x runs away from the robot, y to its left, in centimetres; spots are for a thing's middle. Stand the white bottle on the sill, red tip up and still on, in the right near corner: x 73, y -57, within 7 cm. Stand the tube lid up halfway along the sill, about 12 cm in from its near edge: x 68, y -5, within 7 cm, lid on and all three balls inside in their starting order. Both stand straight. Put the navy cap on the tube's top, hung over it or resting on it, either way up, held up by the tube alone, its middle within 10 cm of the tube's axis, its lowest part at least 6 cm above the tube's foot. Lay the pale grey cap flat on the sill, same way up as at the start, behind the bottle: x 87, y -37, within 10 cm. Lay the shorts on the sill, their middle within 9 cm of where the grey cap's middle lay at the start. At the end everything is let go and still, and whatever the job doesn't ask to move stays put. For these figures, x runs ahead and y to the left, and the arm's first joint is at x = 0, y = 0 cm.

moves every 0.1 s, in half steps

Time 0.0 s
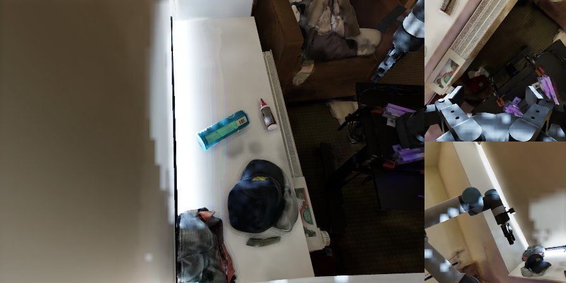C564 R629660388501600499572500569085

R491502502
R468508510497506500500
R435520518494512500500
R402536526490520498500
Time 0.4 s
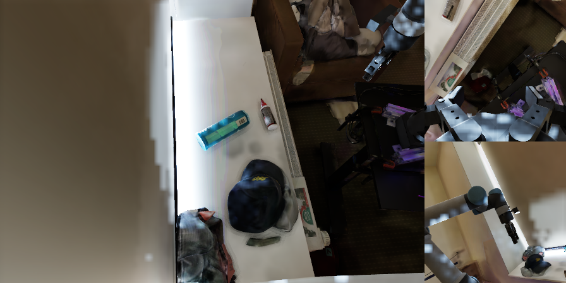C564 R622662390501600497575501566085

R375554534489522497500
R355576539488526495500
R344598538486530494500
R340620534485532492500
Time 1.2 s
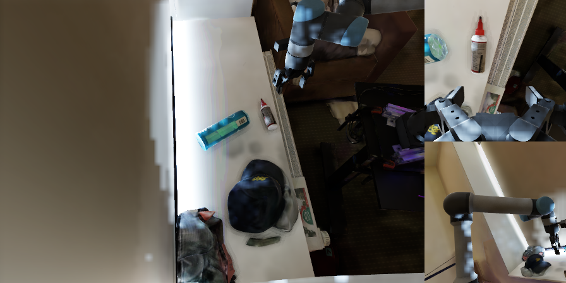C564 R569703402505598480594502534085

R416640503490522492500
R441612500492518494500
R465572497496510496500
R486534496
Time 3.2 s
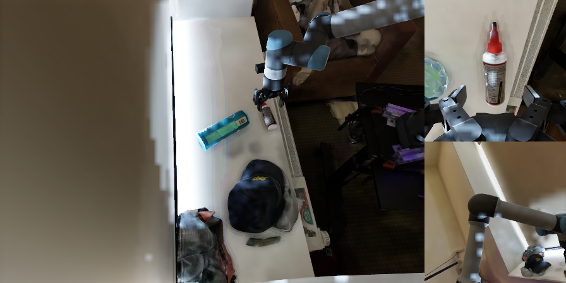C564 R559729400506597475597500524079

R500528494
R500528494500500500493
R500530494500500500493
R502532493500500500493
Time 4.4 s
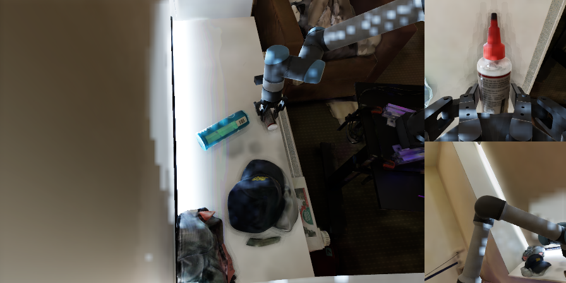C564 R560741398506597475597500524040

R499500501500500500460
R499500501500500500463
R499500501500500500463
R500500500500500500463
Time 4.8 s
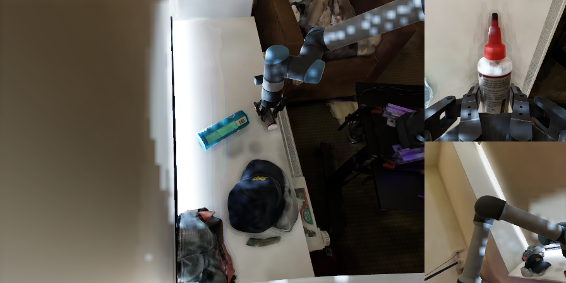C564 R560741398506597475597500524037

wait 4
R499488501
R499476501501500501490
R499476501
R499472501510502502490
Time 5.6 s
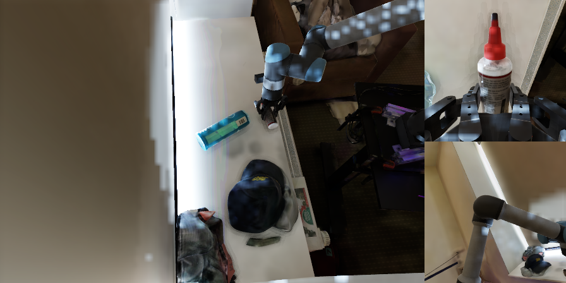C564 R560739398506597476597500524037

R499468501518506502490
R499470501517506504490
R500474503521508505490
R498474504528508507490
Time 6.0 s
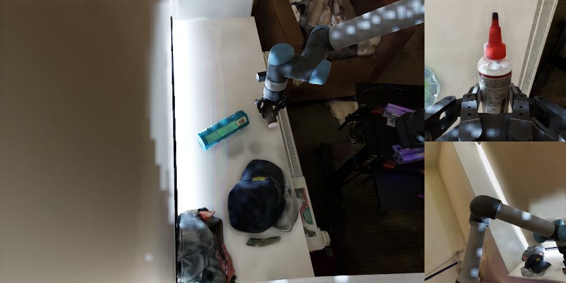C564 R560735398504599487598499520037

R498468504536512508490
R498470504536512508490
R498470504536512508490
R498470504538512509490
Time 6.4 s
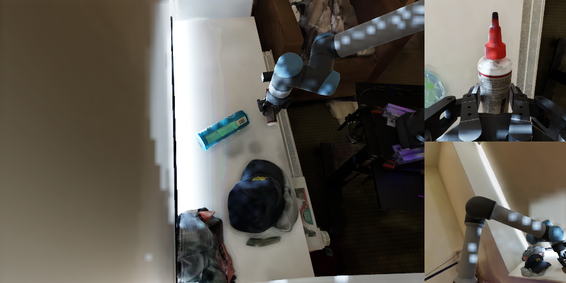C564 R560731399500600510599499513037

R497476503524508506490
R499486501511504503490
R499492501
R500492500
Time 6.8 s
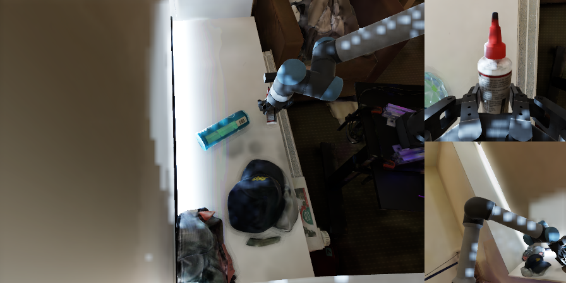C564 R560730399499599517599500510037

R500492500
R500492500
R499496501
hold
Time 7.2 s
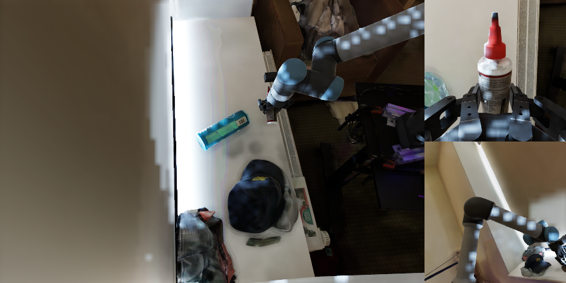C564 R560729399498598517599500510037

hold
R493498507
R475502523500496506490
R446506551499492514490
R422512584500488521490
R402512615503484527490
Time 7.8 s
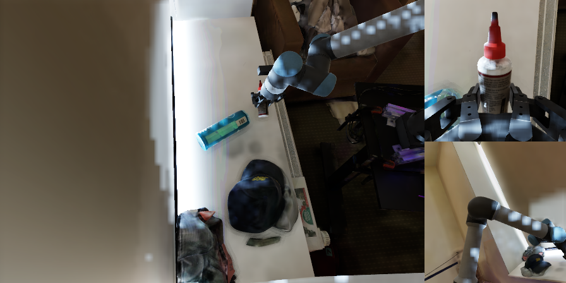C564 R549729409487598517598510516037

R392514643508480530490
R386512670514478536490
R392510694521476538490
R403506716528474540490
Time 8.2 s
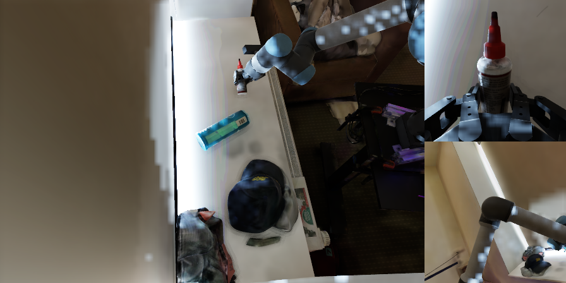C564 R529730440463590523590529531037

R422504731535472539490
R445500738542472538490
R470498739549474534490
R497496734555478528490
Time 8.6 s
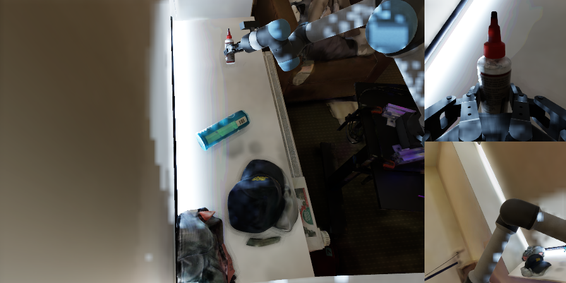C564 R520728483439569537575537555037

R522496722560480524490
R543496703561484517490
R557498680560488513490
R565500654556492509490
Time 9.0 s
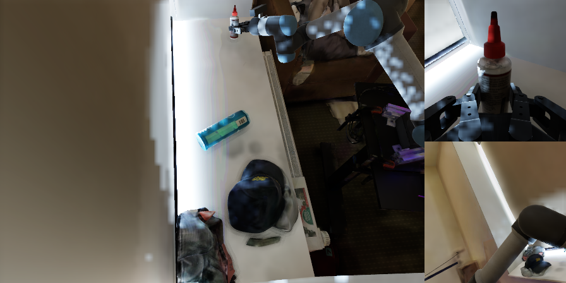C564 R527726519427544553565520573037

R568504627552492507490
R561506598544494504490
R550508571531498502490
R532508541518500500490
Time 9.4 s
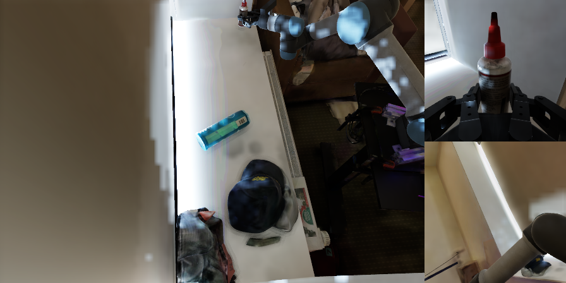C564 R537725536425527560563502578037

R516508518507500499490
R507510505
R504510502
R503508503
R503508503
R501508501
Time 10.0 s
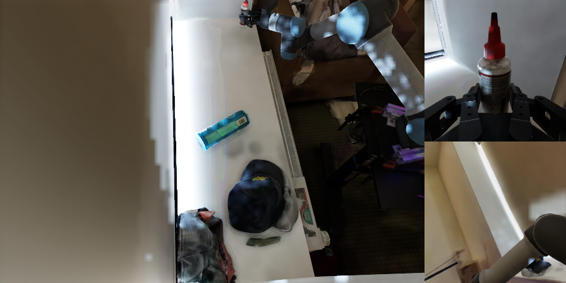C564 R538725537425526561563500578037

R501506501
R500506500
hold
hold
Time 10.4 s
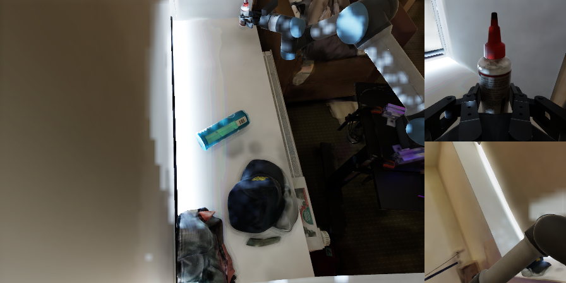C564 R538726537425526561563500578037

hold
hold
R500508500
R500516500
R500522500
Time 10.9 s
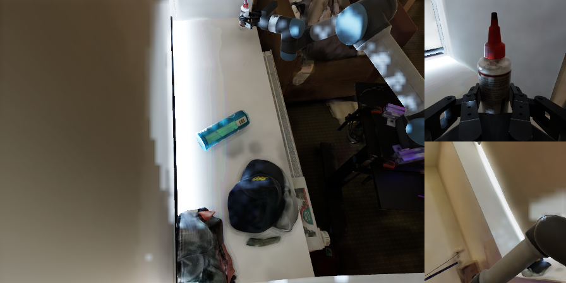C564 R538728537425526561563500578037

R500522500
R500518500
R500512500
R500508500
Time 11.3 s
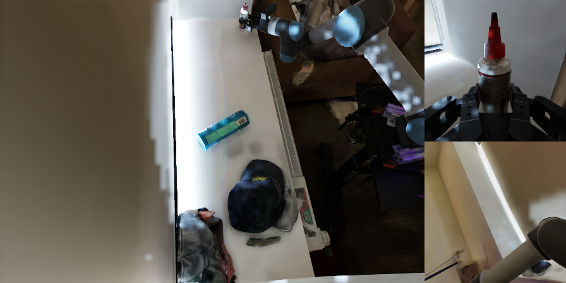C564 R538731537425526560563500578037

R500508500
R500506500501500501540
R500504500501500501540
R500502500500500500540
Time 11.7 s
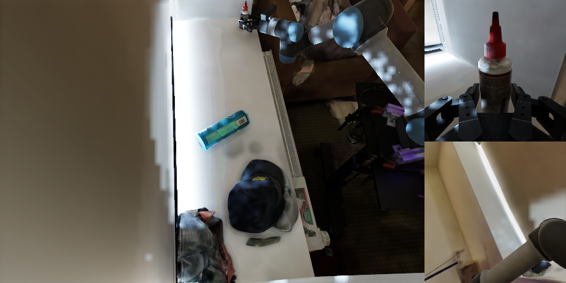C564 R538732537425526561563500578050

R500502500499500499540
R501502499500500500529
R500498500500500500518
R500498500500500500506
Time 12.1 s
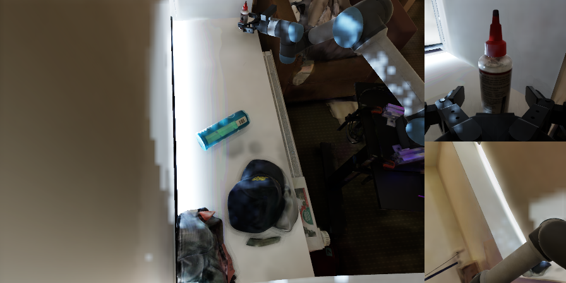C564 R538732537425526561563500578084

hold
hold
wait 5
R510498493
R519498485
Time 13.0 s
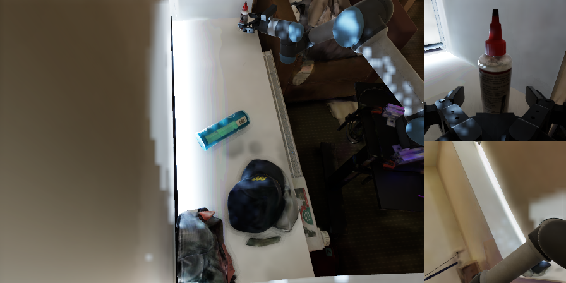C564 R539732537425526561563500578085

R521498484
R521498484
R522496483497500497500
R521496484
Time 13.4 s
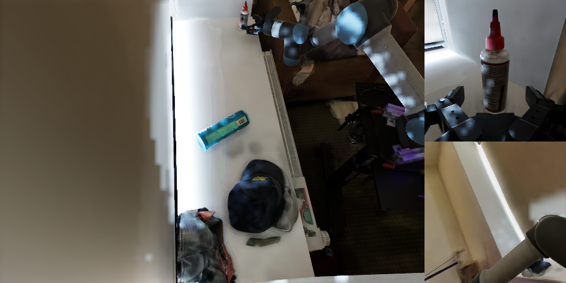C564 R543732533425527560563500578085

R519492485495498491500
R518492487493496490500
R519490485492496488500
R516486485488496487500
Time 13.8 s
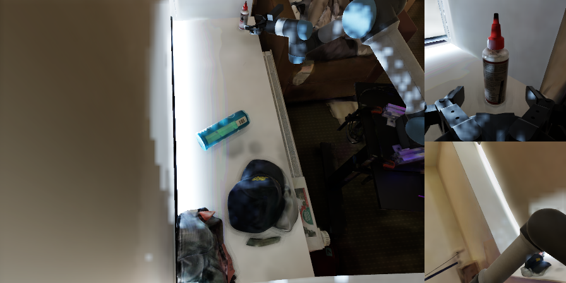C564 R547731531426535558561500579085

R519484485485496481500
R516484488487496482500
R516484488487496482500
R516484485485494481500
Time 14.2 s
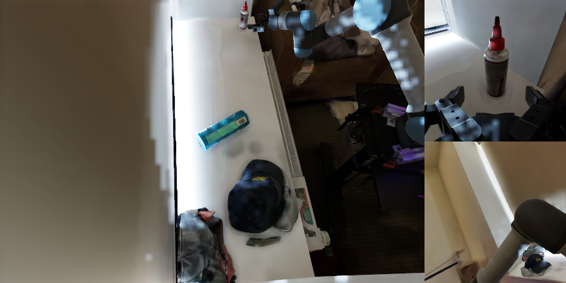C564 R550728528429548552559500581085

R516484485485494481500
R516484488485494481500
R518482487484496479500
R516484488485496481500
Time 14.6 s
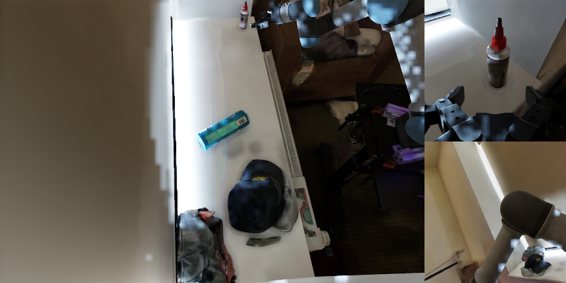C564 R553725526435562544556500583085

R510492493493498490500
hold
hold
hold
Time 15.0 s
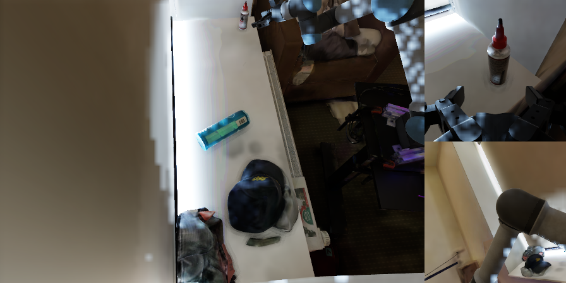C564 R553724525436564543556500583085

hold
R493502495499498499500
R478504479497494494500
R453508454498488489500
R428508425497482484500
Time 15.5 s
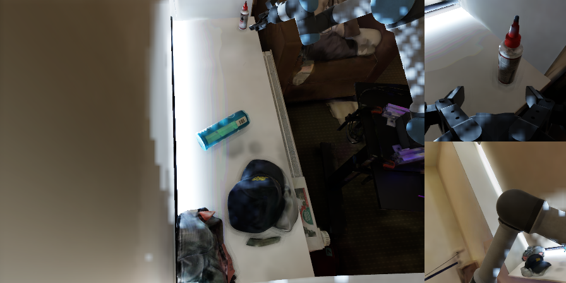C564 R549725520438568539552499585085

R406508399497476479500
R394508373496470474500
R386508347496464469500
R386504323495458467500
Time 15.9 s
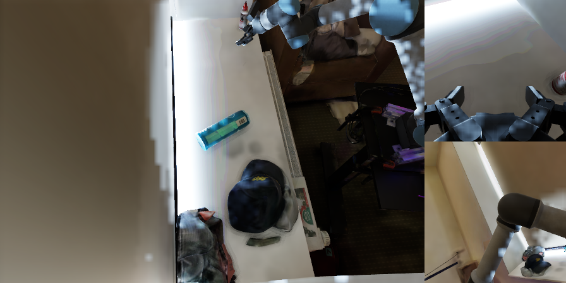C564 R530728496444579525534495594085

R392500302496454463500
R403496284498452462500
R417490270501450462500
R436484264501448462500
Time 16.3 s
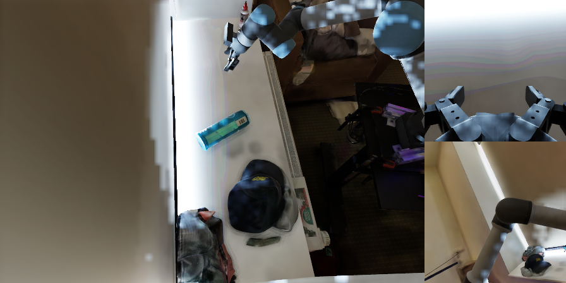C564 R514728457460591508502492600085

R456478263501446462500
R473474266502448463500
R489470276502450466500
R503468293504452469500
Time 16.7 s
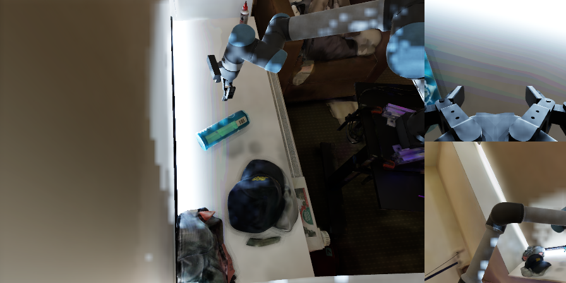C564 R510725415482598499468495595085

R514466315504456472500
R521466341506460476500
R524468371504468480500
R519474405502476485500
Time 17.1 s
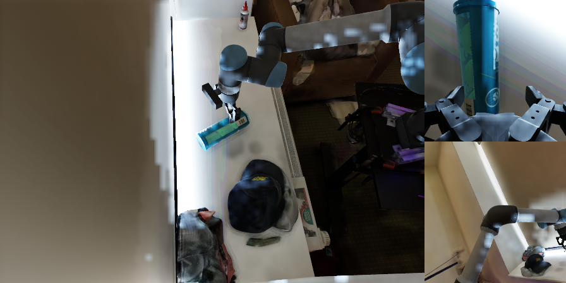C564 R514720388498600499447499585085

R512482441500486492500
R503490473500494497500
R500496492
R499498496
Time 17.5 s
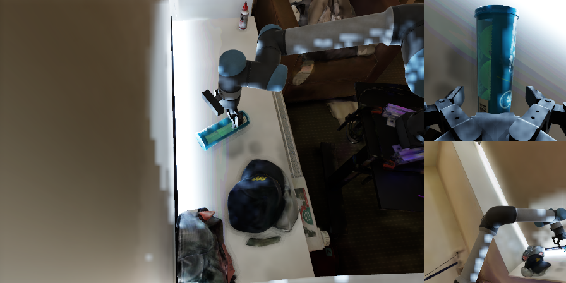C564 R515718383500600499443501582085

R499498496
R499498496
R497498497
hold
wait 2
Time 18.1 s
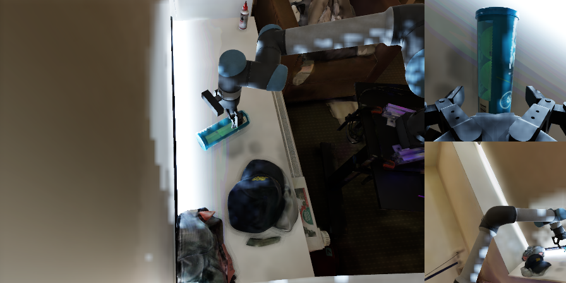C564 R515718382500600500443500582085

hold
R499512499
R499524499
R497534497500504500500
R497538497
R497538497
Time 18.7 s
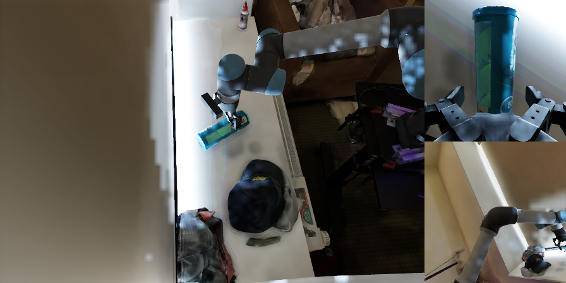C564 R514722382499600500444500583085

R499540499
R501542499
R503544500500502497500
R503544500
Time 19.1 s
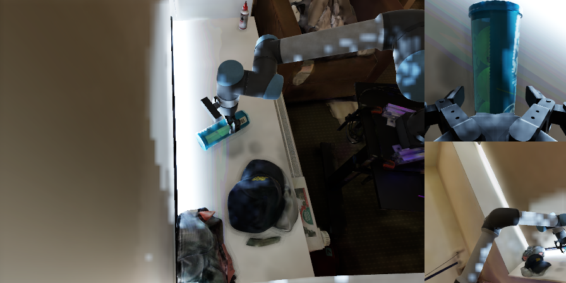C564 R514728382500600500445500583085

R501544499
R501542499
R501542499
R503534500
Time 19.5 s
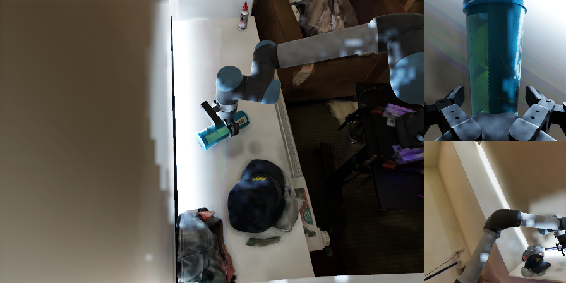C564 R513734382500600500445500584085

R503536500
R504538499
R503536500
R503524500500502500460
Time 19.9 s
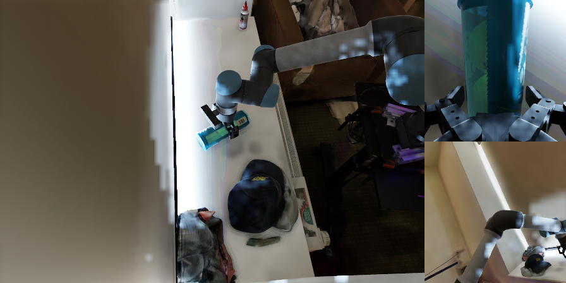C564 R513738382500600500445500584084

R503514500500502500460
R503510500500500500460
R503508500499500499460
R503508500499500499460
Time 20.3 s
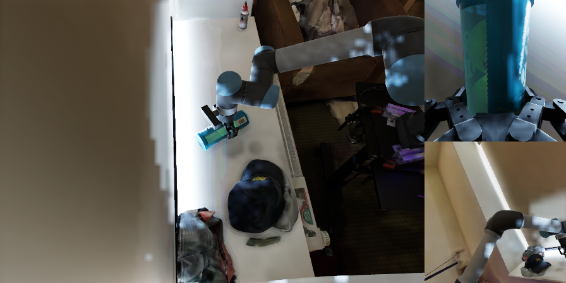C564 R513739382500600500446500584069

R503508500499500499460
R503508500499500499460
R503508500
R503508500
R504508502
R504508502
R504496502
R503484500
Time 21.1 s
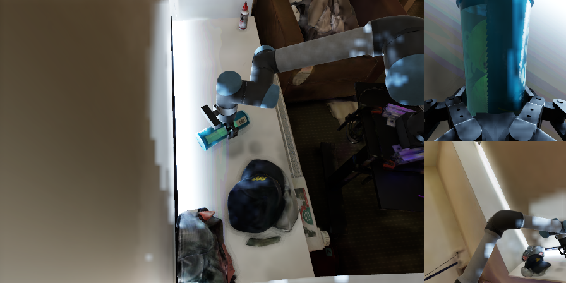C564 R514738382500600500446500584068

R503480500
R500474503500502503490
R500468503498502507490
R500468503497502508490
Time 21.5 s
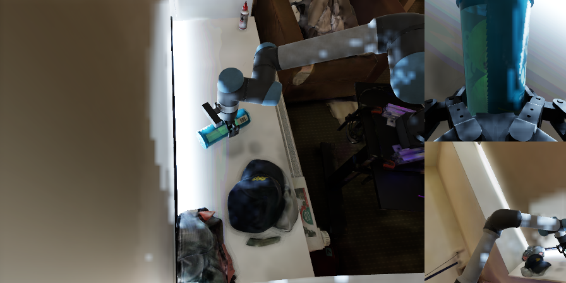C564 R514734382498600499446500584068

R501468504494506514490
R504466507490508519490
R504468507490508519490
R504468507490510522490
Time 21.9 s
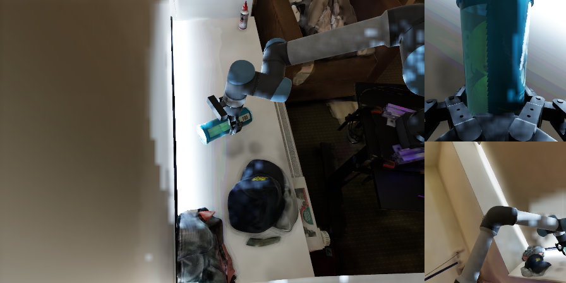C564 R515730382488599494450499586068

R504466507489512526490
R507468507487512525490
R505468509487510525490
R505468509486512526490
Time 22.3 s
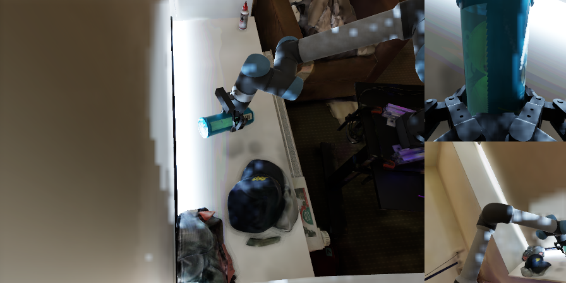C564 R516726383473596488456498590068

R505468509489510523490
R507468507489510523490
R505466509489512526490
R507468507489512526490
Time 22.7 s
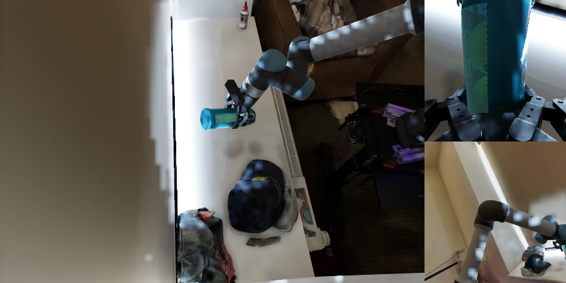C564 R517721384457589484463499593068

R505466509489512526490
R505466509487510528490
R505470509489510523490
R503480506494506514490
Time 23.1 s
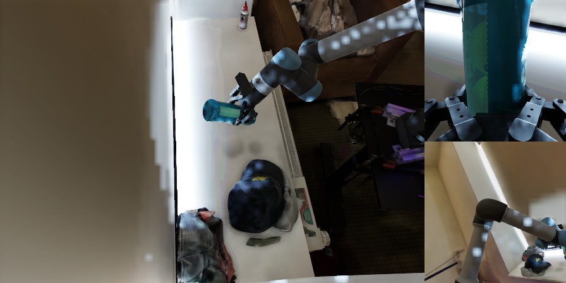C564 R518716385444581481468500595068

R501490504
R500492503
R500492503
R500492503
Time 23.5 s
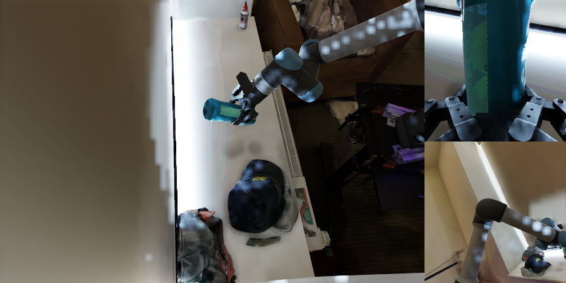C564 R518716385443580481469500595068

R500494503
R499496501
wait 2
R499498501
R494500505500502503490
R488502514500504508490
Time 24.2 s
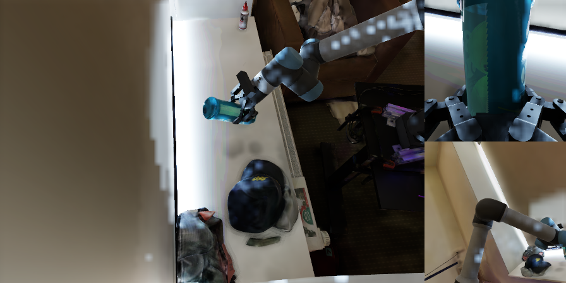C564 R518715386441579482470500595068

R482506522499508514490
R479510527499510517490
R476514530499514520490
R477514534499514523490
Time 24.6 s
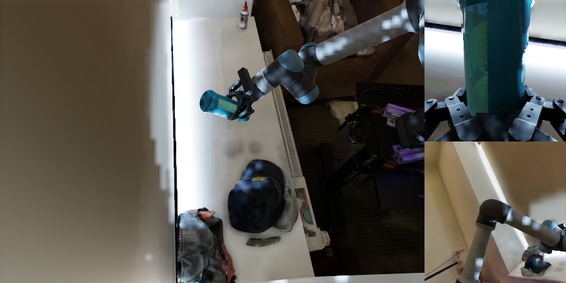C564 R513715391431571486477497597068

R480516537497516527490
R487514539498516528490
R491512538497516530490
R497510538497516532490
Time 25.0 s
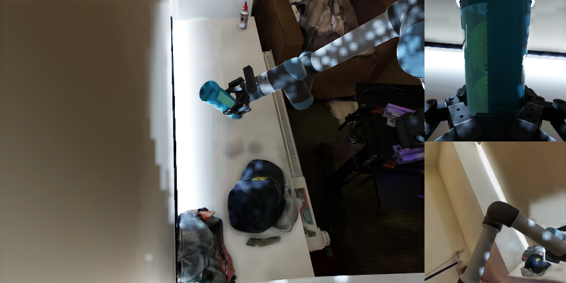C564 R511715398417556493487494599068

R504510537495516534490
R511508533495514534490
R521506529495512534490
R527506527495512534490
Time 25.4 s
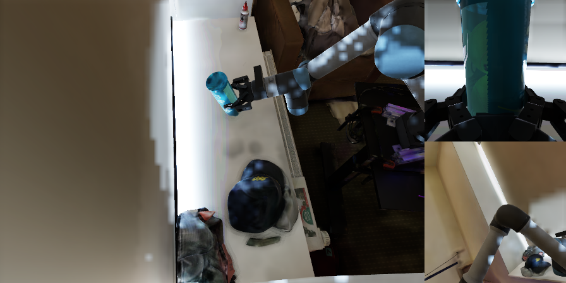C564 R512714404407535499497495600068

R533506522495512534490
R537504518496510531490
R542504514497508530490
R543506509497506527490
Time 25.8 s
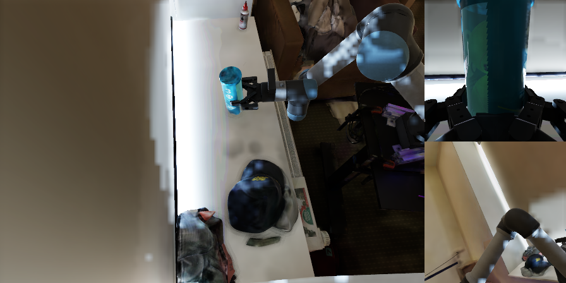C564 R519712407401515504504497600068

R541506506496504525490
R538508503496504520490
R532508503498502515490
R527508500498502510490
